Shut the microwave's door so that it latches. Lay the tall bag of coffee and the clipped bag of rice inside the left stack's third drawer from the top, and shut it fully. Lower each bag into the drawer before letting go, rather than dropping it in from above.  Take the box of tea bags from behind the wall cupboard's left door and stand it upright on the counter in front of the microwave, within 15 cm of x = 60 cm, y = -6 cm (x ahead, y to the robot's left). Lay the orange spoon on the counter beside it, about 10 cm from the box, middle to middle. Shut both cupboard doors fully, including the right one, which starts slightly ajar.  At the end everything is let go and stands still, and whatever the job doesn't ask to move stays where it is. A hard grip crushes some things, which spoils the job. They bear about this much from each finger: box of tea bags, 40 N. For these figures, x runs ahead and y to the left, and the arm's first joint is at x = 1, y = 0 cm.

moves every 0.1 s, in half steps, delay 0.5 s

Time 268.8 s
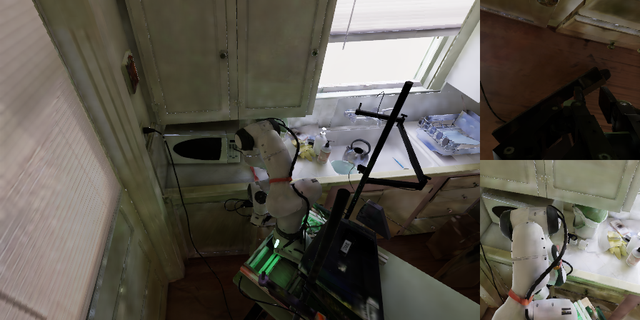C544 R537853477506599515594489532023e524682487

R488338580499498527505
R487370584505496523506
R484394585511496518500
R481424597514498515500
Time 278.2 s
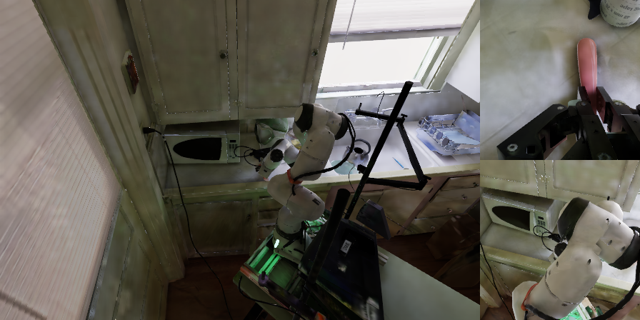C544 R540799542486586550597501525015e586652470

R502500494
R504500495
R504500495
R503500497
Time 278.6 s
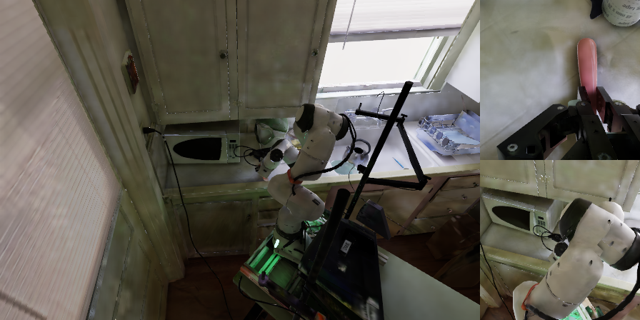C544 R539799542486586549597501525015e587652470

R503500497
R503500497
R503500497
R503500497
R503500497
R497474497
R489450494
R475434494500498500490
R463420498
R442418502503492499490
R423422502503490499490
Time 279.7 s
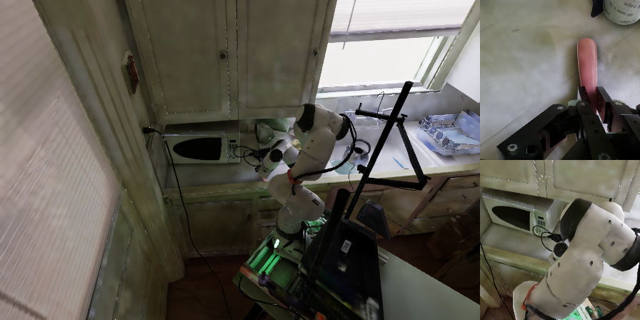C544 R539799541487586549597501525015e587652469

R387432498503486499490
R360440496502482501490
R339456491504480499490
R330468490504480499490
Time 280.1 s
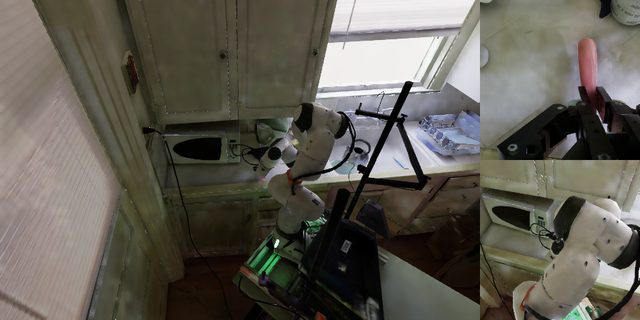C544 R535795539486587547597503524015e583649467

R336484494506482500490
R341498502507486498490
R362510511506488500490
R379522517506490502490
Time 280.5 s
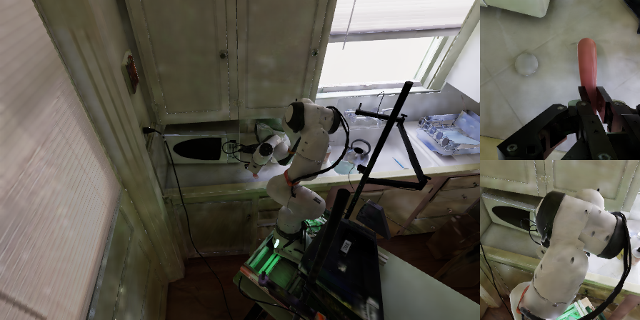C544 R523789537484587546596503529015e575645465

R408534522503492503490
R430540525503494505490
R451542528
R461542529503498505490e491548552
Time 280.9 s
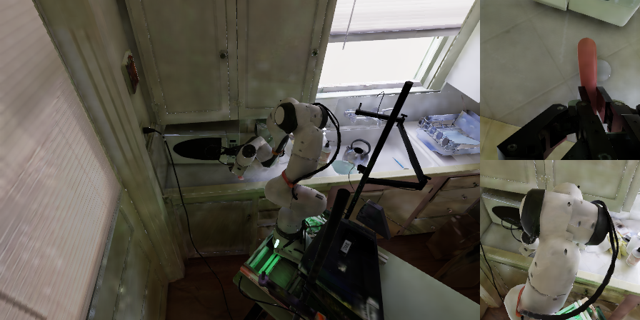C544 R499788532481587545593502537015e564645467

R467534531503496505490e488540542
R467524531504498506490
R467508531504498506490
R469498530506498506490
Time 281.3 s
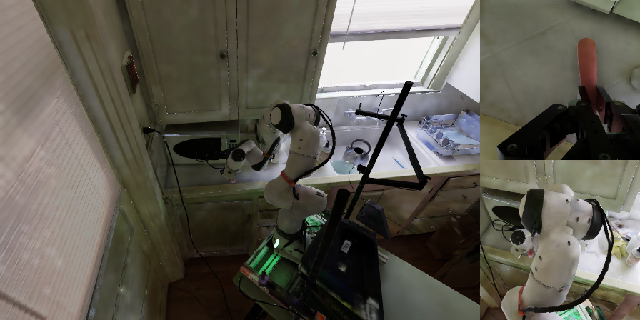C544 R485793530481587545591499541015e560650474

R473498525504498506490
R475498523504498506490
R475498523504500506490
R475498523504500506490
